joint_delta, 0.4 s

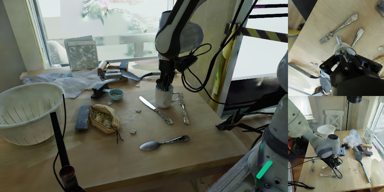R joints -8 17 4 -139 -5 156 -16, 490 -28 75, 0 1 -100, -29 96 1, 17. Camera -61 539 558, 65 -53 -54, -63 -78 0

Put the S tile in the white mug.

R504500498500501500501483
